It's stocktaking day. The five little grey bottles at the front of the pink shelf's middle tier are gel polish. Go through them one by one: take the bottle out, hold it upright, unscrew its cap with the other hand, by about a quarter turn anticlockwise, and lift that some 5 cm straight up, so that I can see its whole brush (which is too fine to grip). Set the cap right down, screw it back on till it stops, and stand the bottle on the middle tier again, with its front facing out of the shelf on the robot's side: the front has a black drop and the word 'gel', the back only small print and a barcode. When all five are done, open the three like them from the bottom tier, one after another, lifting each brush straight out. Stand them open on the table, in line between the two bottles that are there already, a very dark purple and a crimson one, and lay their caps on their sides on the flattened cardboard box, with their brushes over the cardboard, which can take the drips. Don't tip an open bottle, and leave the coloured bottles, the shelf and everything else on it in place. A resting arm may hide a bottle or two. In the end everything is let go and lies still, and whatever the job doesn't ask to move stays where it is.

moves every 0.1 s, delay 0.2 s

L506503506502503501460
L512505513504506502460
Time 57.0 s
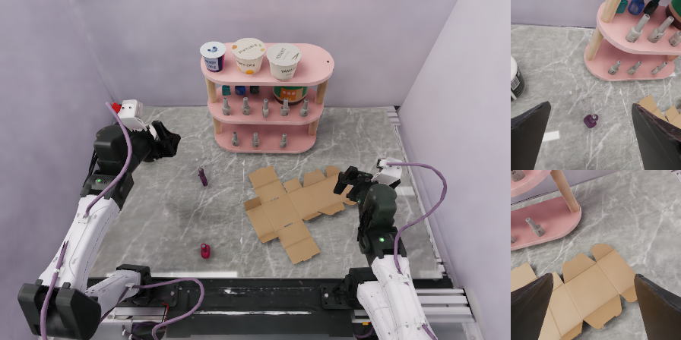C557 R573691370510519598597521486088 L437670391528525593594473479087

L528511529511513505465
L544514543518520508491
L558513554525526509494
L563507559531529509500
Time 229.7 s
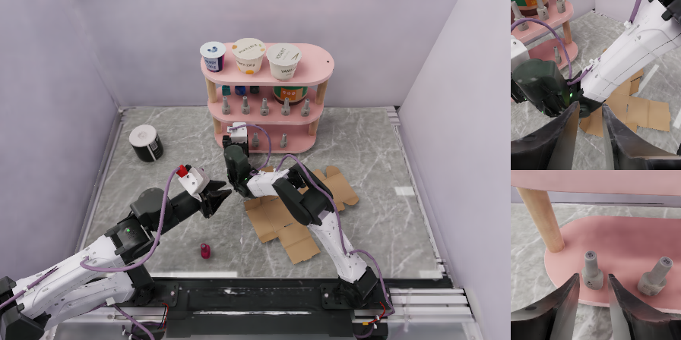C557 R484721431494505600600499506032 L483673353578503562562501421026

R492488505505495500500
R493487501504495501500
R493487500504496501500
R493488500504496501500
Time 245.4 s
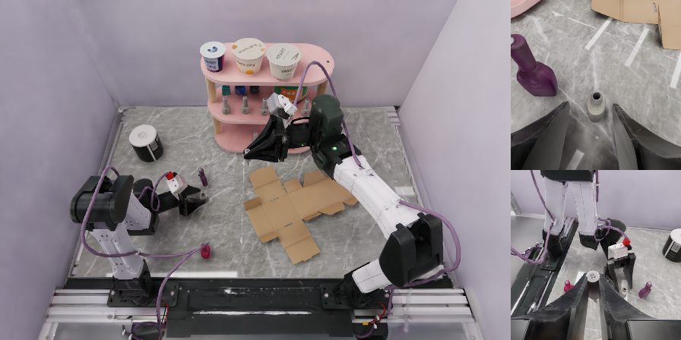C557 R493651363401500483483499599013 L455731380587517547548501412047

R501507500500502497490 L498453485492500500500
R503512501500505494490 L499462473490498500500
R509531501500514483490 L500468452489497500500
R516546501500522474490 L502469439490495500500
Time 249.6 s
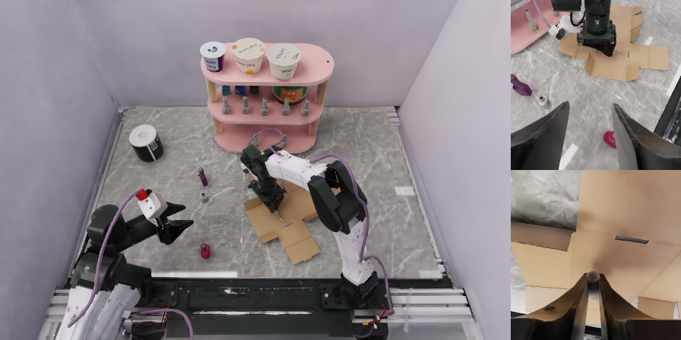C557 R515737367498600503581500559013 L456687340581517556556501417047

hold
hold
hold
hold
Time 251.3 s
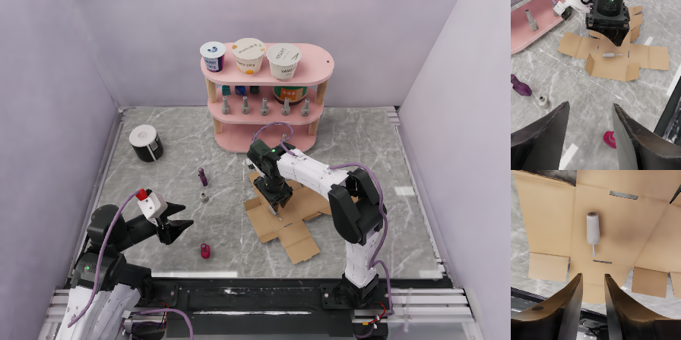C557 R520722362492599510581501559025 L456687340581517556556501417047

R479480559546517526500
R468492585548522525500
R463496598549525524500
R462491605552527524507
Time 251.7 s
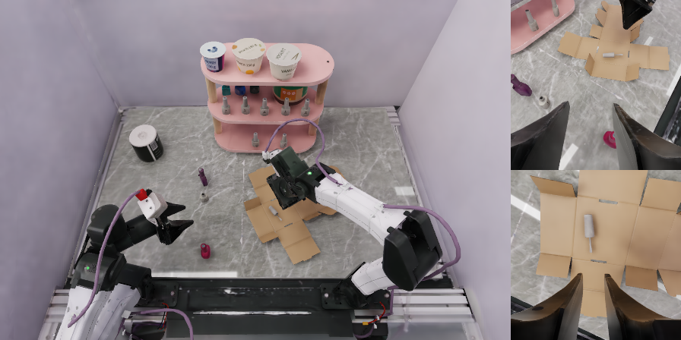C557 R521712364473585545585499553025 L456687340581517556556501417047

R462485608555528524507
R464479605556527522505
R465474602558527521500
R471473590552523518500
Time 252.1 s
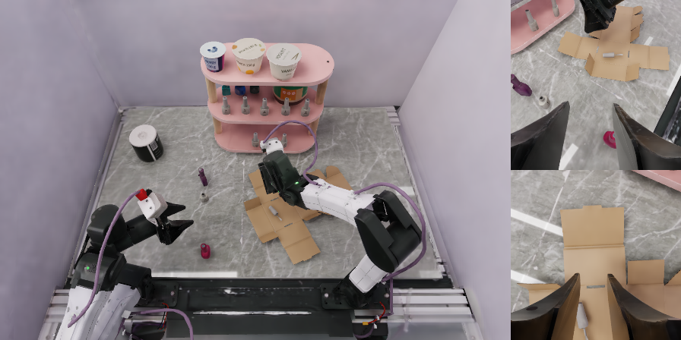C557 R514719385474563573592494538031 L456687340581517556556501417047

R477469580545520516500
R483460564537515515500
R490452545528510514500
R498450526521507512500
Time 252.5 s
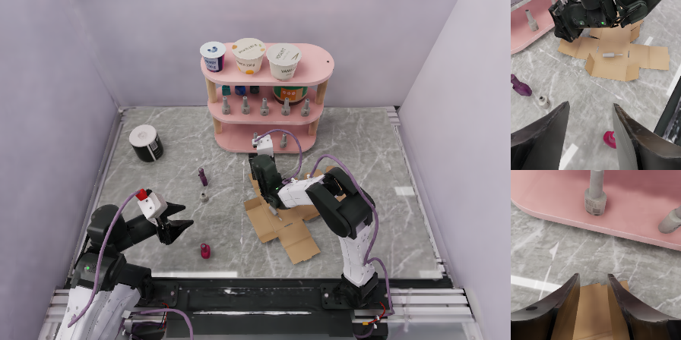C557 R505728411485531594598491519031 L456687340581517556556501417047

R499457516516505510500
R502470510511504507500
R503478506509504506500
R502480506508504506500
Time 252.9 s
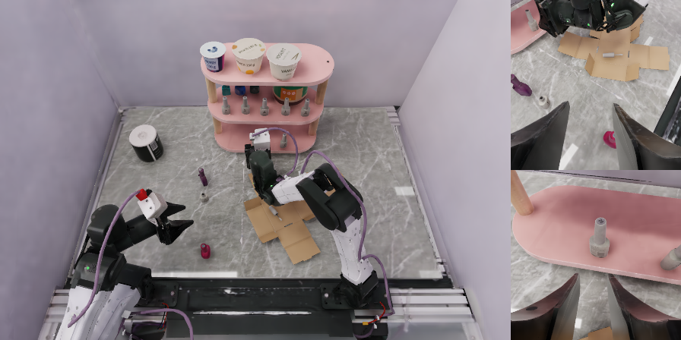C557 R502721418487516598599495514031 L456687340581517556556501417047

R502480506508504506500
R502482505507503505500
R501486504505502504500
R500490503504501503500
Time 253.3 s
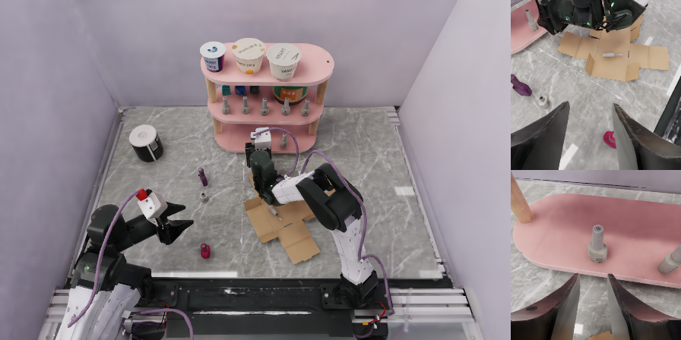C557 R503719419488513598599496512031 L456687340581517556556501417047

R500494502
R499497500
hold
R499502499
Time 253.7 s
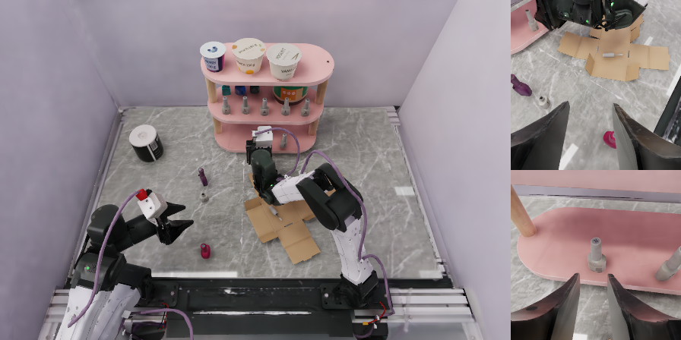C557 R503715420490508599599499510031 L456687340581517556556501417047

R499503499
R499502499
R500502499
R499502499
R500502499
R499502499
R500502499
R499502503
R499502507500500499500
R498504517502500499500
R497507526503500499500
R497513532504499500500
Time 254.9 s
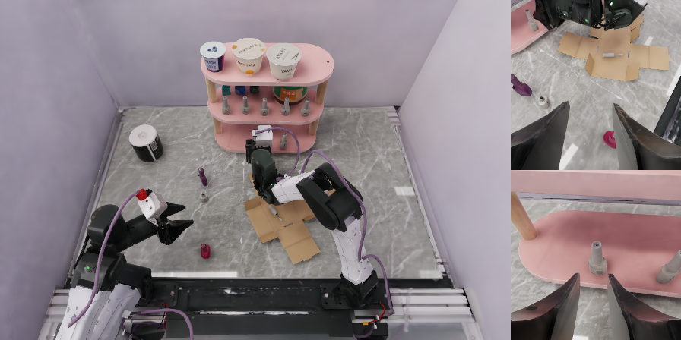C557 R503715420490507599599499510031 L456687340581517556556501417047

R497513534506499500500
R496508526506498501500
R494502519506497502500
R494496510505497502500
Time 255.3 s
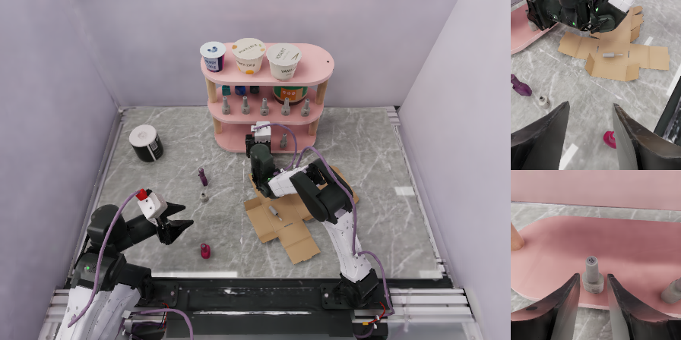C557 R503719429492505600600498508031 L456687340581517556556501417047

R494492506505497502500
R495492503504498502500
R497495502503498502500
R497497502502498502500
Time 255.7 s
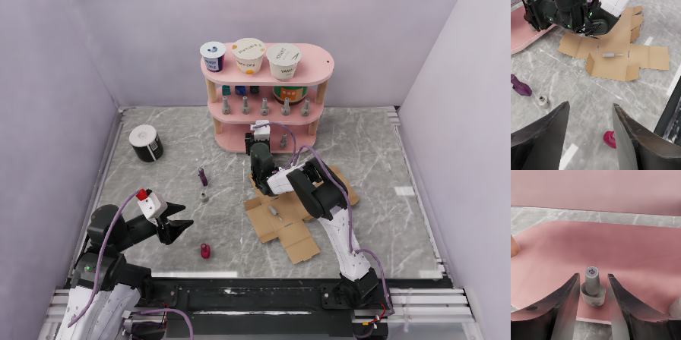C557 R502721434492502600600497508031 L456687340581517556556501417047

R497498502502498501500
R497498502
R498499501
hold
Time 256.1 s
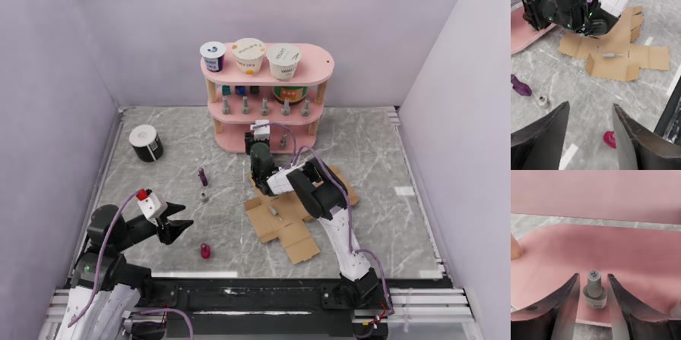C557 R502720434491501600600498509031 L456687340581517556556501417047

hold
hold
hold
hold
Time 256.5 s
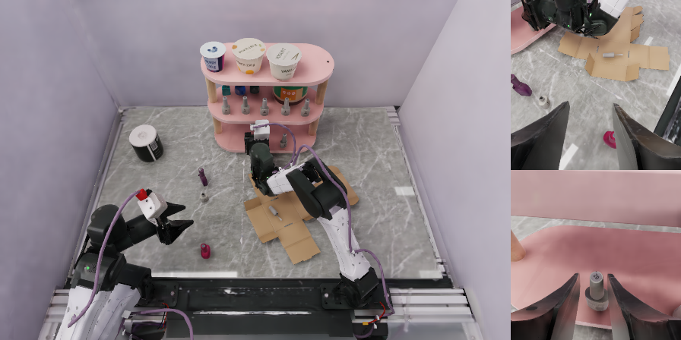C557 R501720434490500599599498510031 L456687340581517556556501417047

R501500500500500500469
R502500500499500500469
R502500500499500500480
R502500499499500500489
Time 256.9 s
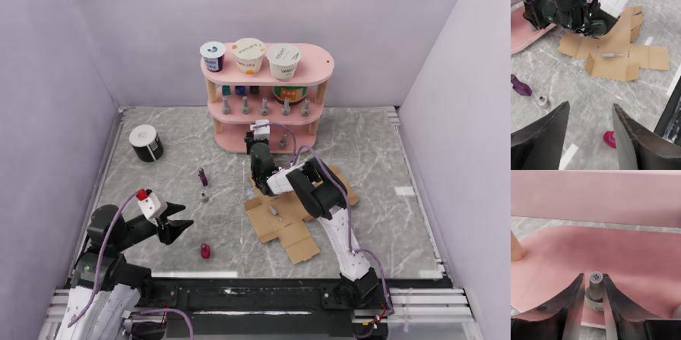C557 R501720434490500599599498510021 L456687340581517556556501417047

R501494499499500500489
R500488499499500500489
R501481497
R501474495
R502463479
R504452464
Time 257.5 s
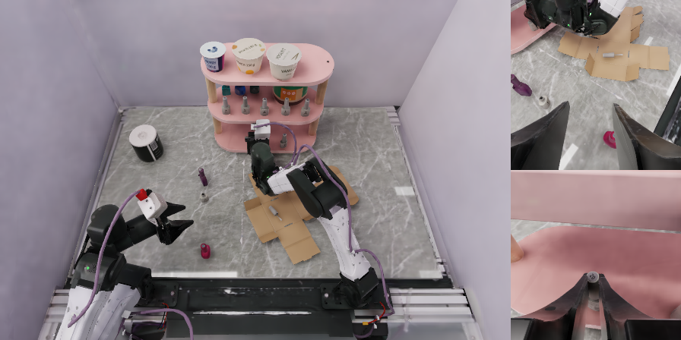C557 R502720435490500599599498510013 L456687340581517556556501417047

R504439442501496502490
R502432428502493502490 L501500500
R495437418502483502490 L510500505
R492446416501476501490 L519500510
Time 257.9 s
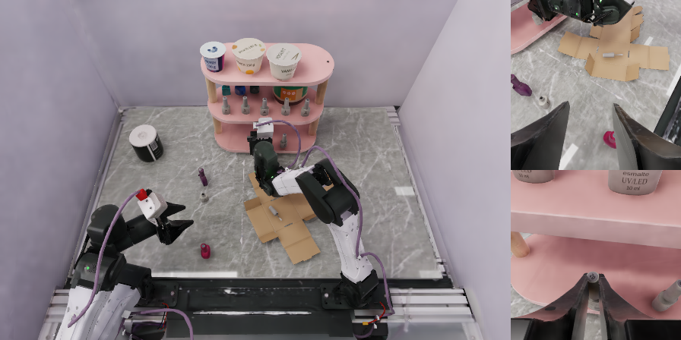C557 R504710426488502599599497512013 L456687340581517556556501417047

R490458415499468499490 L540499522500500499500
R486467414498463498490 L554500535500497498500
R481472411497460497490 L558500544501494498500
R478475409497458496490 L554498547503491496500
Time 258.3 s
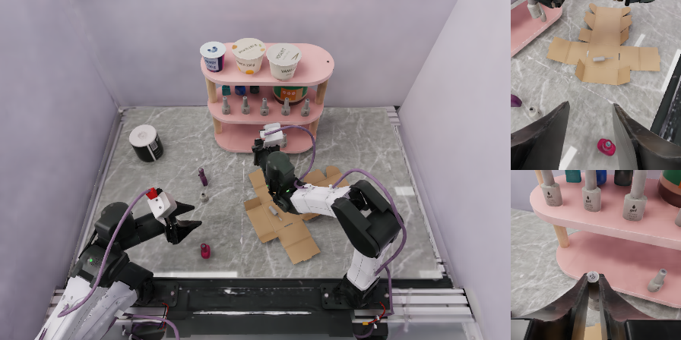C557 R503691403468497595595499532013 L465687340586518548549501413047

R478480410496458495490 L542490543506490494500
R480486411496459494490 L535481537508491492500
R485498428495467494490 L528473527509494491500
R488510443494474493490 L523473522508496491500
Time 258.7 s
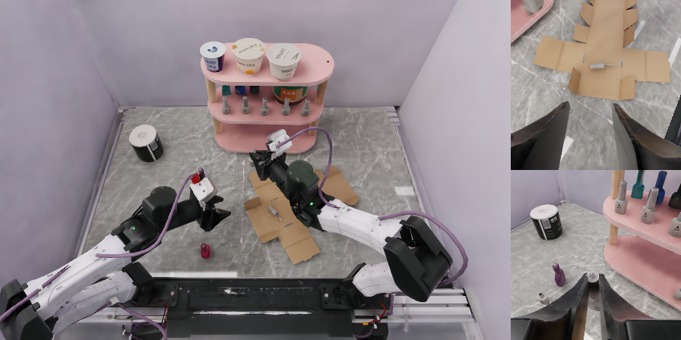C557 R498675381436494576577498564013 L481695351583527549551499414047

R492520464494483493490 L514478515506497493500
R495525477493490493490 L508483509504497494500
R498521484495494495490 L505485504503498495500
R499516487496496496490 L504487502503499496500
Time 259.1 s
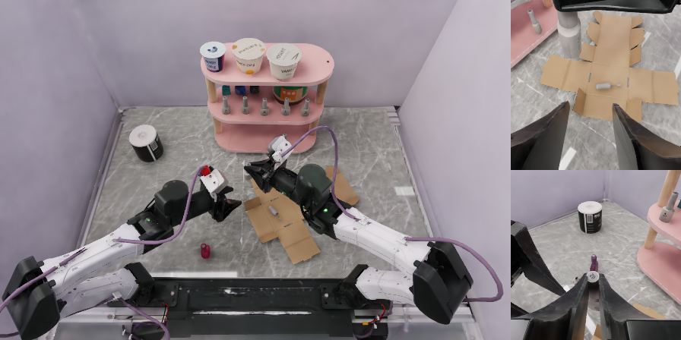C557 R495671368420496560560497580013 L487692357582521552554501416047

R500513489497497497490 L504489502502499496500
R501512490498498498490 L503490501502499497500
R501509491 L503491501502499497500
R501504494 L502494501
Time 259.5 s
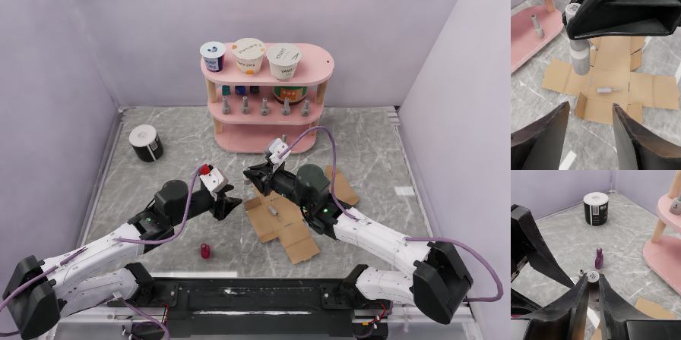C557 R494674366418500557557498582013 L488690357582519553554501416047

R501499498 L501497501
R500497500
hold
L500502500
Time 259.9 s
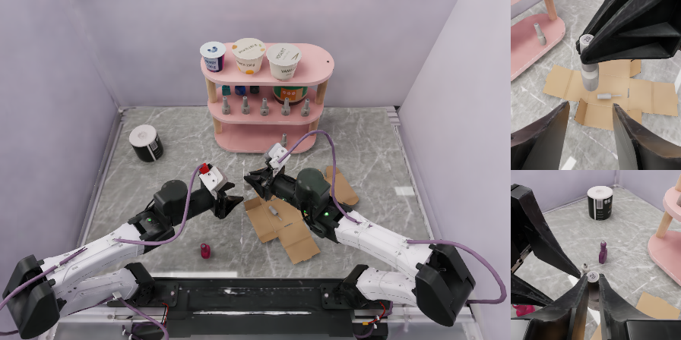C557 R494676364417502556556498583013 L488688358582516554555501416047

L500502500
L500502499
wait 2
L502501501
L504501503
L510501507
L516500511
L519498513
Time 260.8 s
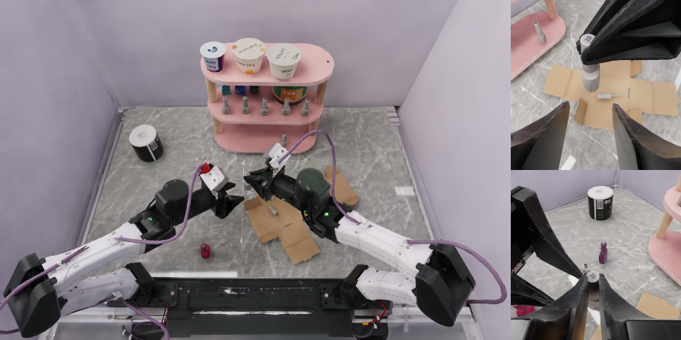C557 R494676364417502556556498583013 L489689358582517554555500417047

L520497514
L515495511
L512493509
L506493505
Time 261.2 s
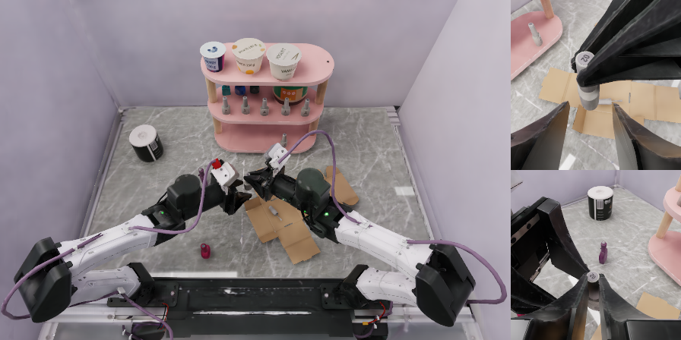C557 R494676364417502556556498583013 L495691362582519553554500416047

L503494503
L501496502
L500497501
L500498501
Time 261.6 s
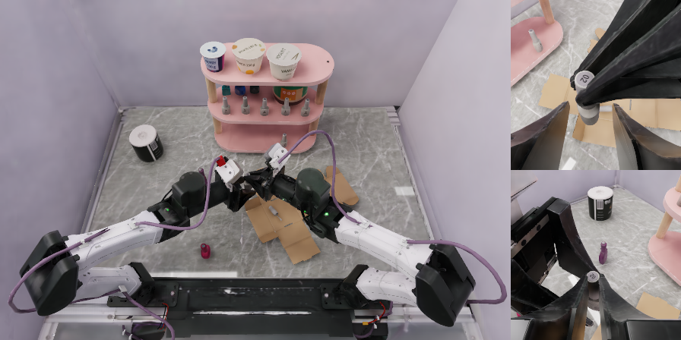C557 R494676364417502556556498583013 L497690363582517554555501416047

L500498501
hold
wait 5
L500500500500500500460
L500500500500500500460
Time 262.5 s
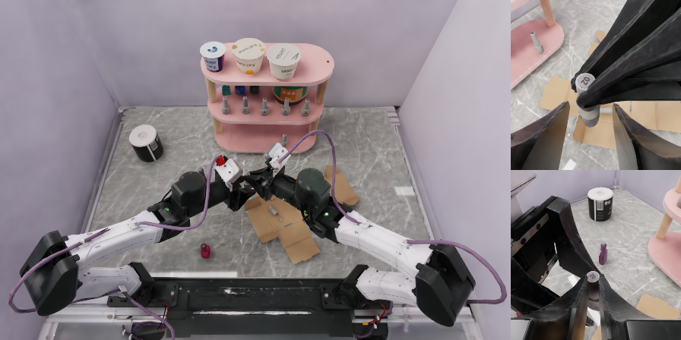C557 R494676364417501556556498583013 L497689363582516554555501416047

L500501500500500500465
L500501500500500500482
R500501500500497500490 L500501500500504500482
R500501500500493500490 L500501500500507500482
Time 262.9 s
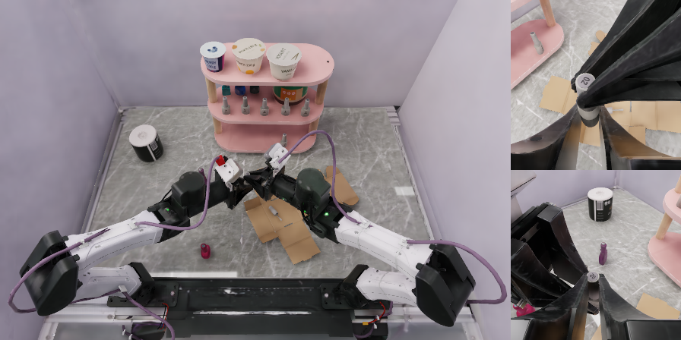C557 R494676364417501556556498583013 L497689363582516554555501416019

R500500499500484500490 L500501499500516500490
R499500497499475500490 L501501497500524501490
R498498495500469500490 L502500496500531501490
R497496493499465500490 L502498493502535500490
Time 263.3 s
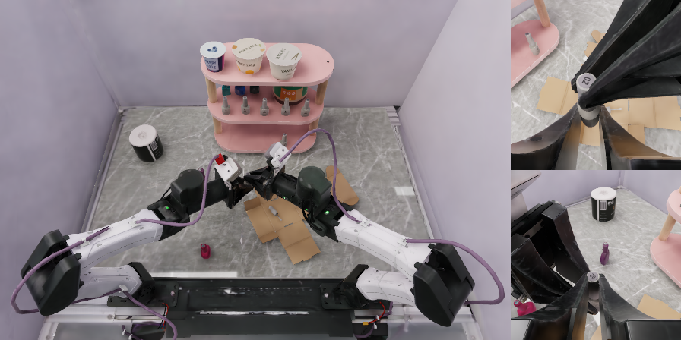C557 R494676364414501551551498586013 L497689364586516548549499413019

R497495490499462500490 L501497490502538500490
R498496486499459499490 L500498487502540500490
R498496483499459499490 L500498484502540500490
R499496480499459499490 L500499482502540499490
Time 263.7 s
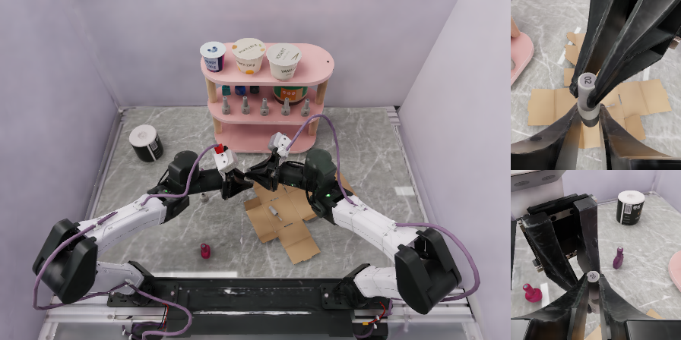C557 R494676367404500527527499596013 L498689366596517523524498403019

R499496479499465500490 L499500480501533499490
R500497479499472500490 L498501480500527499490
R500492480499479499490 L498501481500518499490
R500485483498485499490 L498499484501512499490
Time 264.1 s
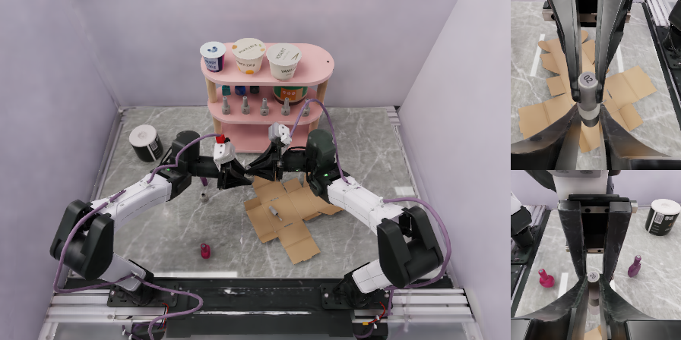C557 R494675368400500499499498600013 L499689366599516495495498400019

R500476488497490499490 L499499489501508499490
R501474491495493498490 L499500491500506499490
R501475493494495497490 L499501491499506500490
R502475493493496497490 L498503491498504500490
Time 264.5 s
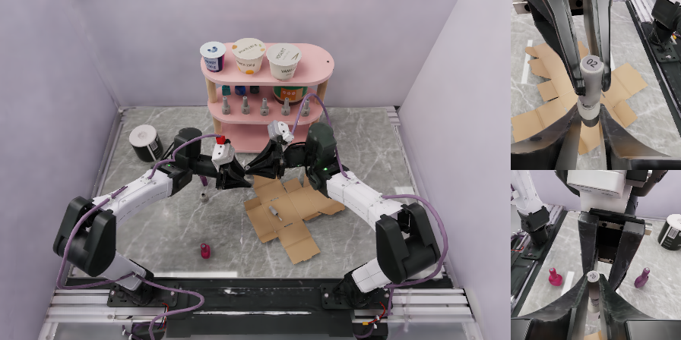C557 R493670365401498487487494599013 L499688364598515486486500401019

R503482492493497497490 L498503494498503501490
R503489491493497497490 L499503496
R504494491492498497490 L499502498
R503494491493498497490
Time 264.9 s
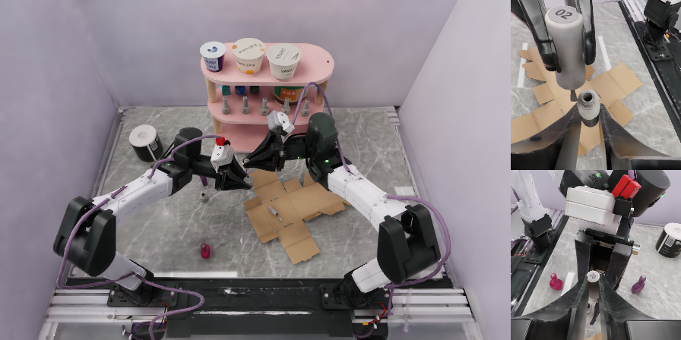C557 R492664366401498485486493599013 L499688362597515482482500402019

R503493491494498497490
R503493492495498498490
R503492492496498498490
R503493492496498498490
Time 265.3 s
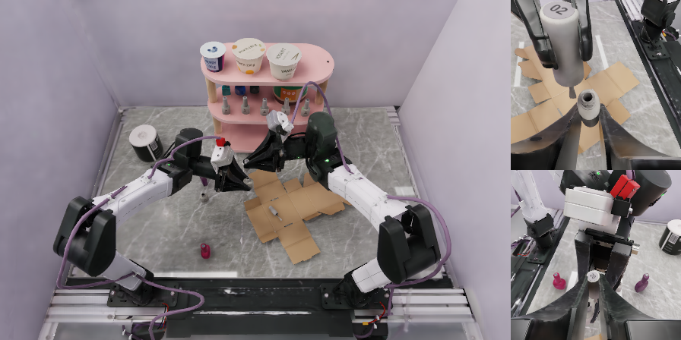C557 R492664366401499485486496599013 L498689362597516481481498402019

R503493492496498498490
R503496494497498499490
R502502496497498499490
R501505499497499499490
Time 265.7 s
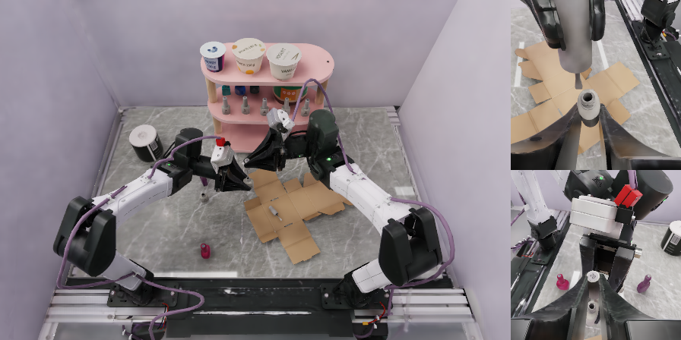C557 R493661364401499485485497599013 L498689362597515481481499402019

R500506501497500499490
R500505502
R500504502
R500504502
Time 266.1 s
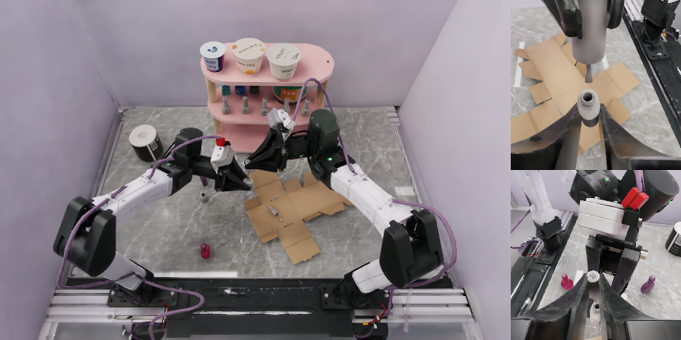C557 R493661363401499483483499599013 L498689362597515481481499402019

R500504502
R500504502
R500504502
R500504502
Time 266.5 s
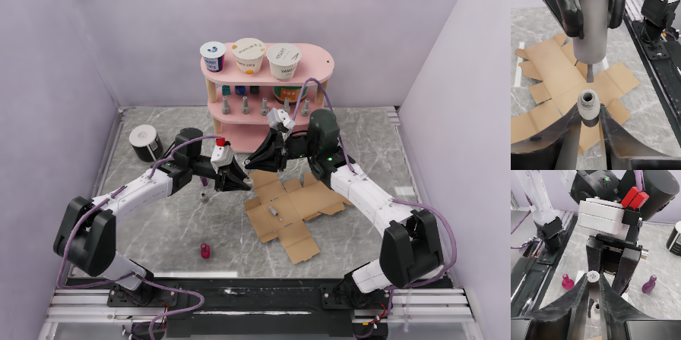C557 R493661363401499483483499599013 L498689362597515481481499402019

R500499502 L500506501
R500494502 L500512501
R500481502 L498528501500498500490
R499469502 L495544499
R499464502 L477551499498489501490
R500469502 L461547501498481501490
R500485501 L439532505500470501490
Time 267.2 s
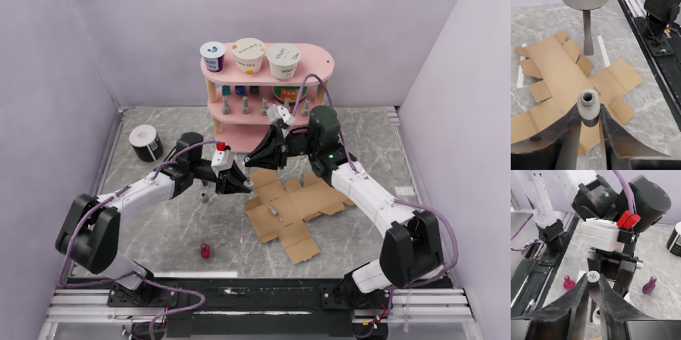C557 R493657363401499483483499599013 L498695361597515481481499402019

R500494501 L425515508504463500490
R500497501 L424507509507462499490
R500496502 L427513507506463500490
R500495502 L447535505501472500490
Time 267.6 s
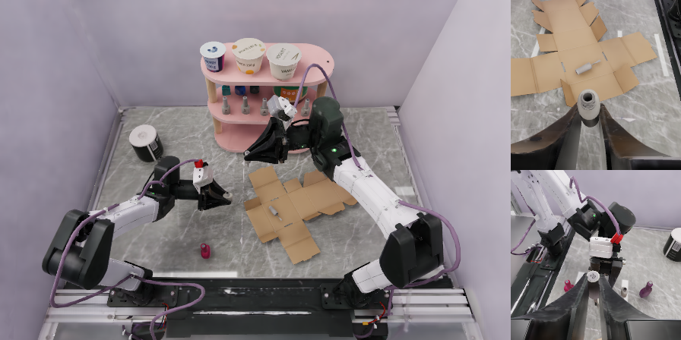C557 R493652363401499483483500599013 L479708362598518508509496401019

R499495502 L464552502499481501490
R499496502 L483561501499490500490
R500498501 L492561500501494500490
L496544502506496500490
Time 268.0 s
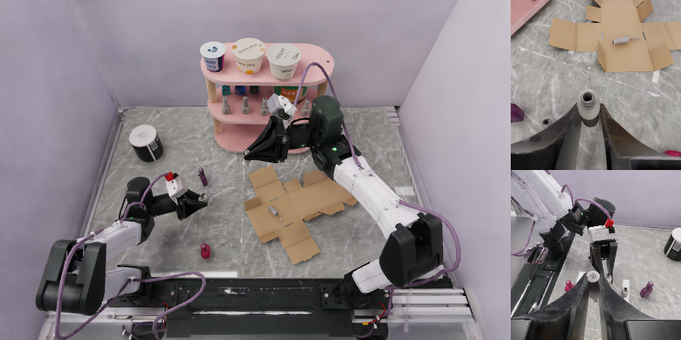C557 R493651363401499483483500599013 L462718363592518535536497407019

L497525505510497500490
L498508507514498499490
L498504505513498499490
L498504501509498500490
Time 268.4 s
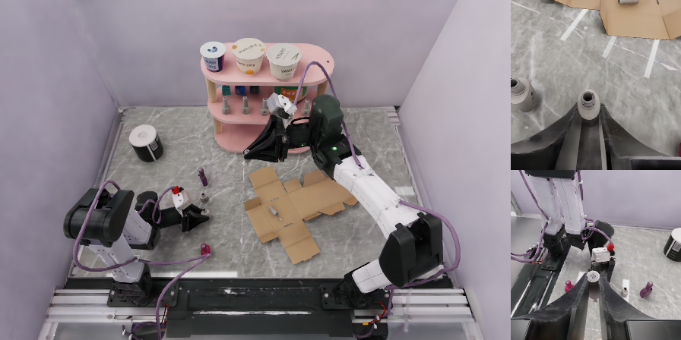C557 R493651363401499483483500599013 L461736362591521536538491408019

L498502498506498500490
L498497498505498500490
L497498497503498500490
L497500495
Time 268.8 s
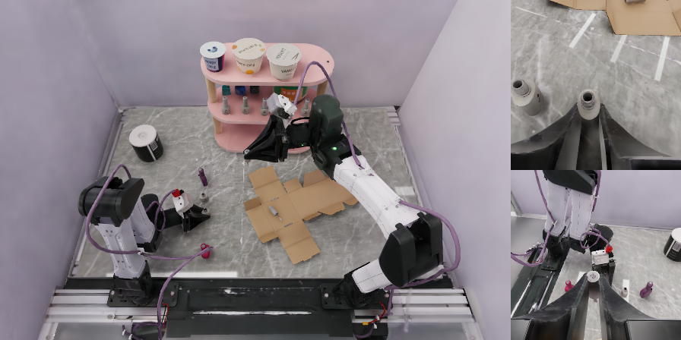C557 R493651363401499483483500599013 L461738364591518538539498408019

L497501494
L497502493
L497503493
L497503494
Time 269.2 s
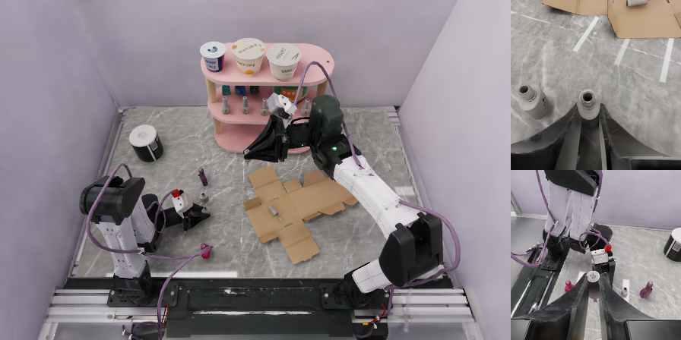C557 R493651363401499483483500599013 L461737365591516538539501408019

L498502497
L499501500
hold
hold
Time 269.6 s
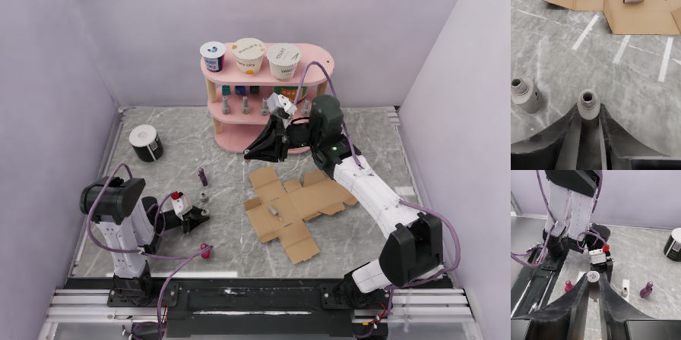C557 R493651363401499483483500599013 L461738363591517538539499408019

hold
hold
L500500500499500500529
L500499500500500500529
L500499500500500500526
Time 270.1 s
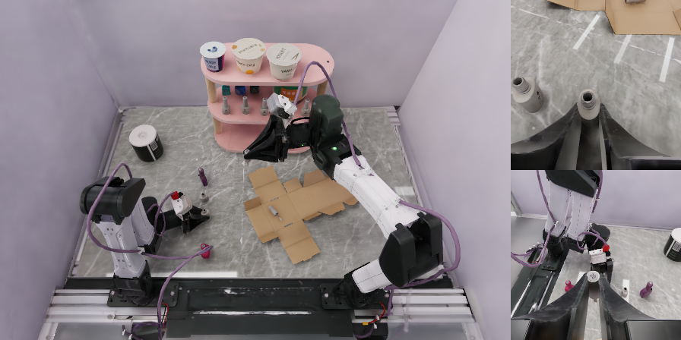C557 R493651363401499483483500599013 L461738363590517539540499408019

hold
L496499499500499500500
L492499499500498500500
L489492498500497500500
